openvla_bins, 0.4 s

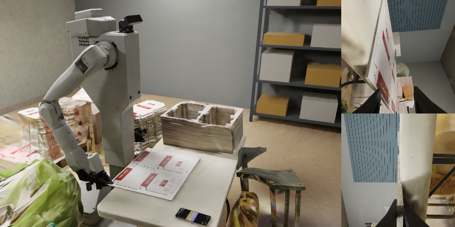R -341 405 1787, 85 18 -49, 0 94 33, 6. L -196 180 2250, 67 26 -69, -6 -92 -40, 39. Camera 997, 0 -94 -34

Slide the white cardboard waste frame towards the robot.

125 129 125 128 132 128 0 128 128 128 128 128 128 112
